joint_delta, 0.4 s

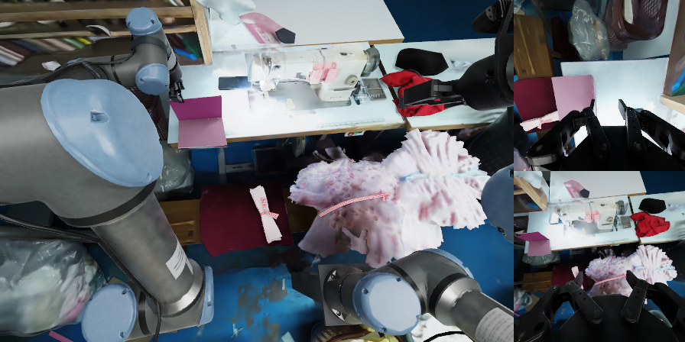R joints -73 -53 -113 -77 83 15, 370 -350 462, 46 1 -89, 0 -100 -1, 87. L joints -82 -117 -94 -49 89 -84, 686 249 151, 17 0 -99, 98 3 17, 50. Camera 79 -1 810, 40 -3 -92, -3 -100 2

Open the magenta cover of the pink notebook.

L499485529466504500500
